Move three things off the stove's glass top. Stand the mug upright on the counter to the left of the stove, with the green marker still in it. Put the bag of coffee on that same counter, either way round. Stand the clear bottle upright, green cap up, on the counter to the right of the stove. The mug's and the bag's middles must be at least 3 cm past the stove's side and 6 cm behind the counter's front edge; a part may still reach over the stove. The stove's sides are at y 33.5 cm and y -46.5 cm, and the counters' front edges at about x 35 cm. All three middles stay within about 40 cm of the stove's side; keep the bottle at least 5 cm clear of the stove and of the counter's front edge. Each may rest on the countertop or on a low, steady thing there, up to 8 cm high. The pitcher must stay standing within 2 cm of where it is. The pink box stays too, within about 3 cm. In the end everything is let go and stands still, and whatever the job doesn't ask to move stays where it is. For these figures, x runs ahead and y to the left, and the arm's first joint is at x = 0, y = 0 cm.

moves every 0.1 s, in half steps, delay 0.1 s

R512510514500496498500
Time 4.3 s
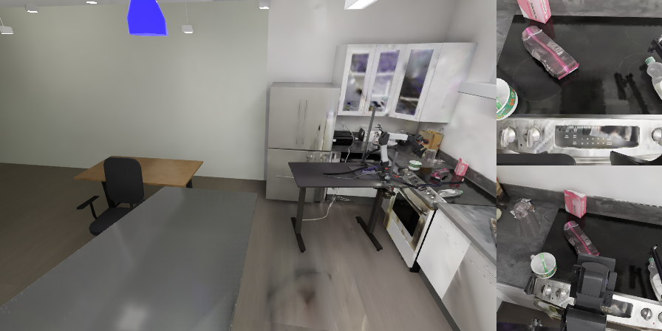C525 R950749825570570489486498401073

R525522529500490496500
R547542553502482494491
R560566569502476496491
R570592580504474498490
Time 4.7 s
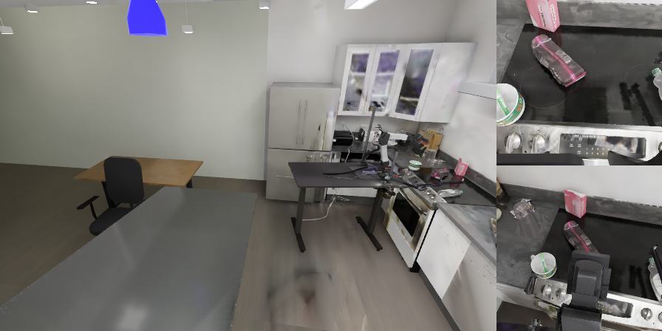C525 R954748830575566493492498400064

R576606582504472500500
R578606584504470498490
R580598586504470494500
R580594588504468490492
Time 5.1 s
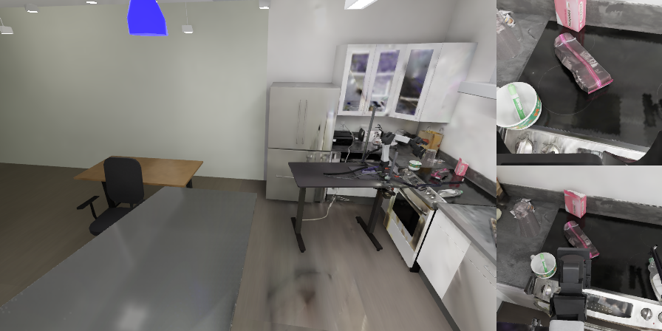C525 R967761844577564506508499400050

R578598588502468490500
R574602586502468492500
R570606584502468492500
R558602575502470494500
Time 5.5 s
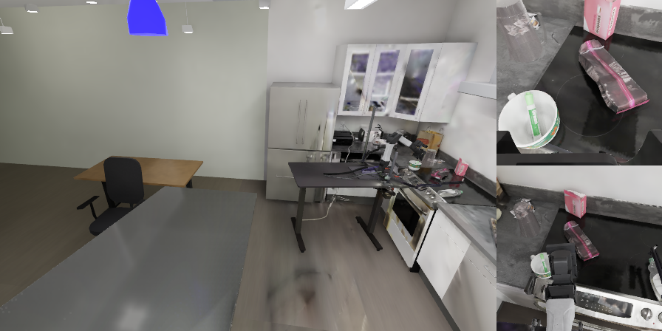C525 R980773857578559518522500402047

R549592565500472494500
R529562543500480494500
R515538526500488496500
R506522514500492498500
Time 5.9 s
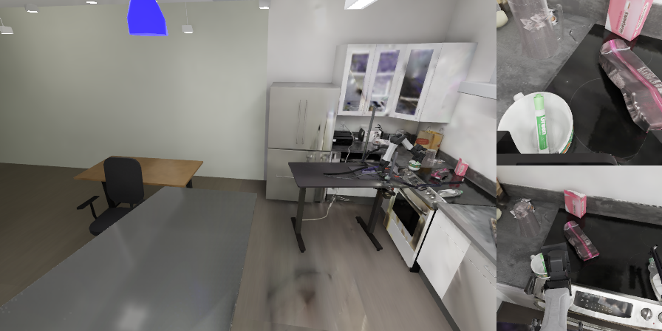C525 R986782864578557525530500405047

R498526510500494502500
R494532510498494506500
R492534508498494506500
R490536508498494508500
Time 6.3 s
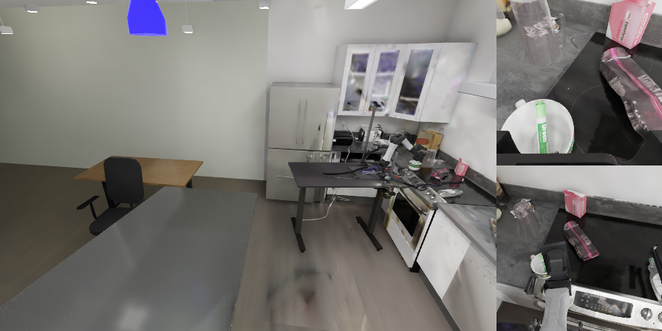C525 R987781865580554527532500405047

R488532506498496508500
R490522502498498506500
R490514500
R492512498
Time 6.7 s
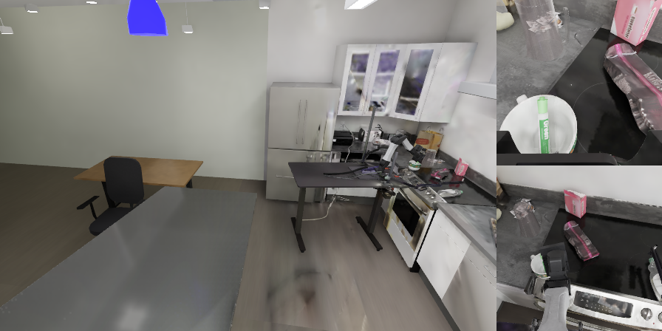C525 R987783866578556528534500406047

R492510498
R496506498
hold
hold
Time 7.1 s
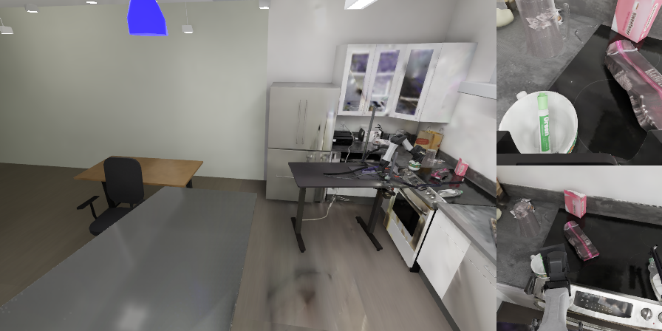C525 R986785866577557528534500406047

hold
R516516506
R532530517
R551542525
R569530530
R565532525
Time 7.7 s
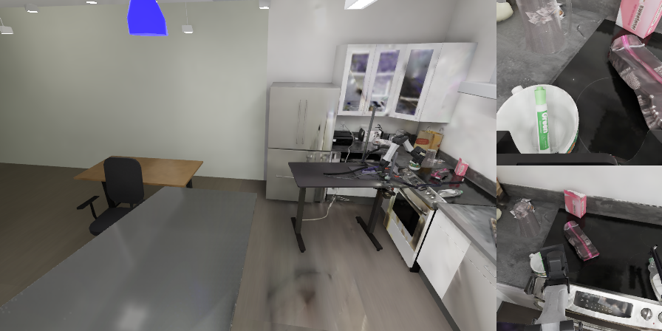C525 R990790868577557529535500406047

R550544519
R536554511498504508500
R534548509498506508500
R532516505500506502500
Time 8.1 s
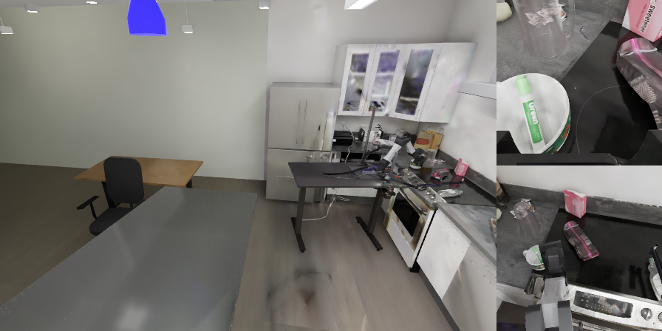C525 R997798872576558530537501407047

R532480501500506496500
R528466497502506492500
R524468497500506494500
R520470496500506494500
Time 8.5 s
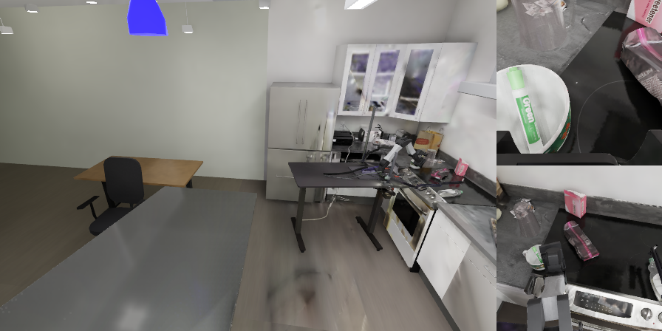C525 R998802873575559530537501407047

R522470496500506494500
R518474496502506496500
R512480498502504496460
R504490498502504500460
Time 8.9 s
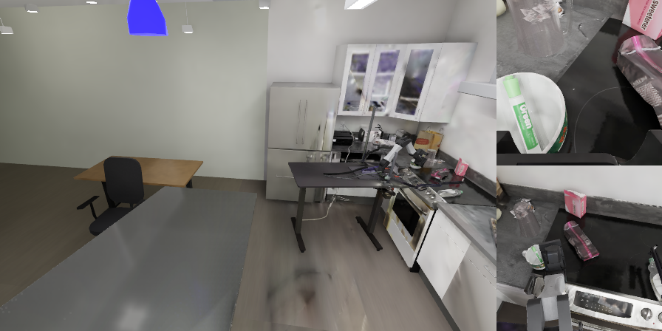C525 R999798873577557529535500406034

R498498498502502502466
R498498498502502502488
hold
hold
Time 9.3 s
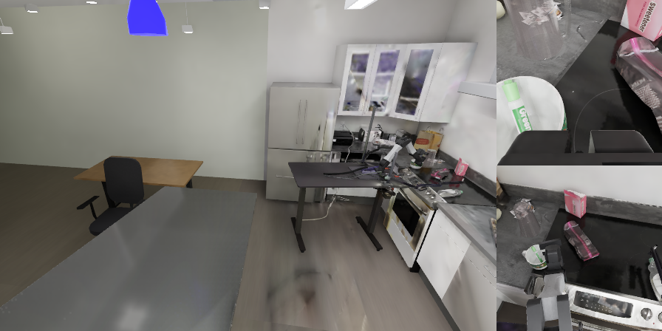C525 R999798873577557528534501406000

hold
R500484498
R500470498
R500450500
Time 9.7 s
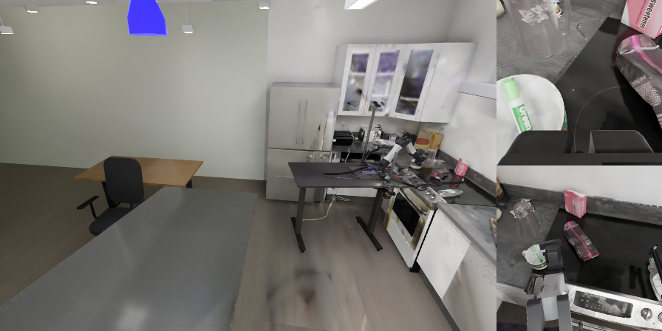C525 R999799873576559528534501406000

R502432500
R502434500
R504444500500500492500
R502464500500500494500
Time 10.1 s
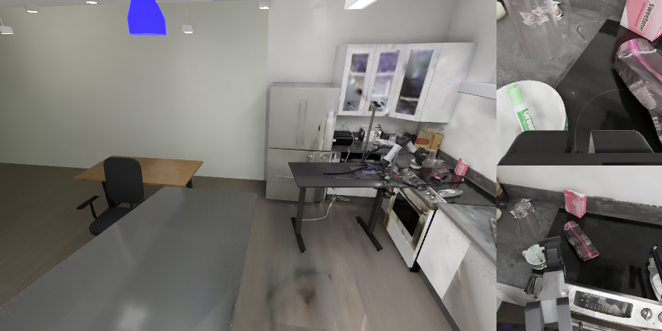C525 R999793873576558528534501406000

R498480498
R498484498
R500482498
R502480498
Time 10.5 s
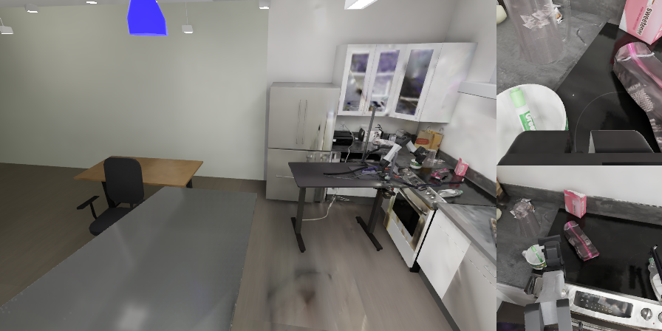C525 R999793873576559528534501406000

R502482500
R502486500
R500494500
hold
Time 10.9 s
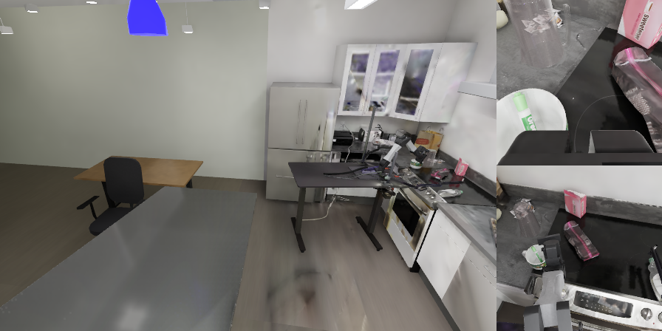C525 R999790873577557528534501406000

R500504500
R500504500
hold
R500504500
hold
R500504500
R500504500
R500504500
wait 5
R500504500
R502498510500498500540
R504490518500496500540
R505486526500494500538
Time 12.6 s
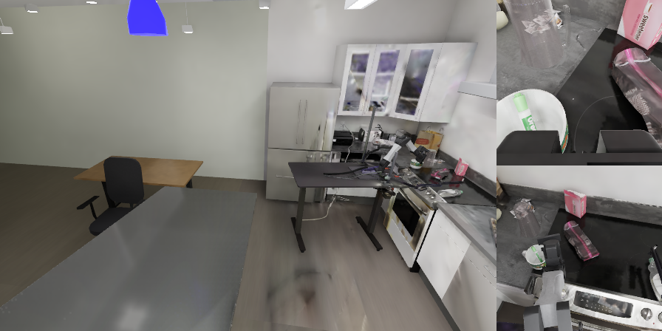C525 R999790873577557528534501406029

R509482536500494500516
R517498538500494502500
R521520534500494504500
R525550527498496506500
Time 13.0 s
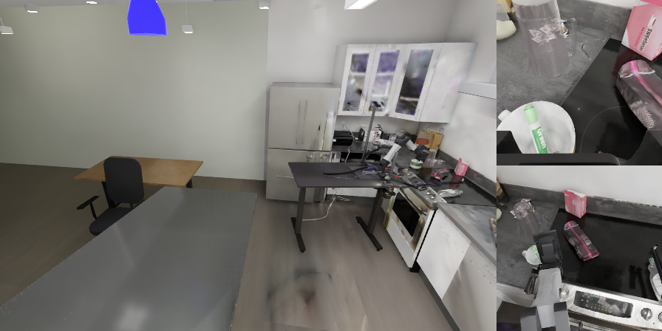C525 R999783878579553531537500407046

R526580521498498512500
R526590519496498512500
R532578523498498510500
R533560525
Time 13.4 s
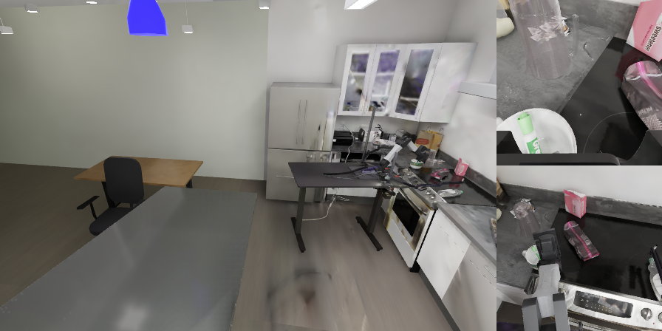C525 R999791879577556531537500407046

R535548525
R520542516
R506542512498500506500
R496542508498500508500
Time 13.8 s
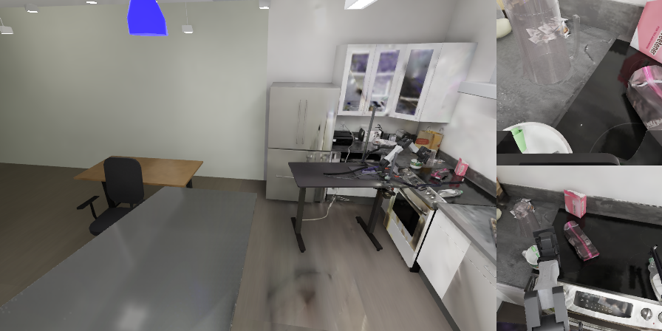C525 R999793882578554531537500407046

R496540508498500508500
R496540508498500508500
R496540508498500508500
R494536506498500508460
